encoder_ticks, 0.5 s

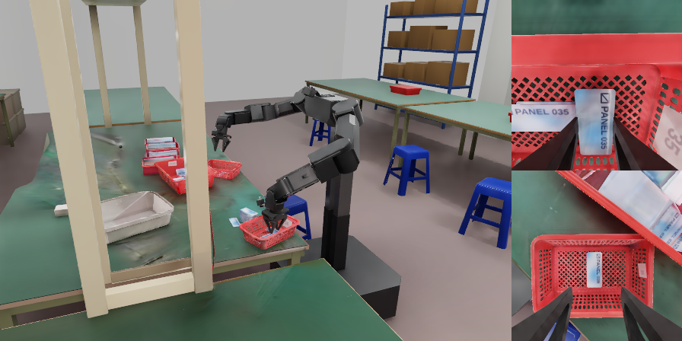R joints -43 63 44 -79 -69 39 66, 456 -396 155, 26 27 -93, 74 -67 2, 49. L joints 66 -55 -96 71 56 -43 -47, 427 376 27, 2 -7 -100, -93 -37 1, 34. Camera 982 1690 807, -32 -88 -34, -94 34 0
1553,2763,2545,1147,1267,2495,2803,49,2804,1421,959,2853,2683,1555,1518,34

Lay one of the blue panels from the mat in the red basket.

1553,2763,2545,1147,1267,2495,2803,50,2804,1423,957,2856,2680,1561,1519,28
